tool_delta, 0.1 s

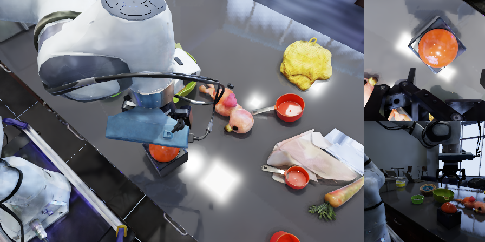R -56 511 238, 0 100 0, -99 0 16, 87. Camera 723, -1 89 45, 100 1 0

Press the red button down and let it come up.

R499500503500500500501
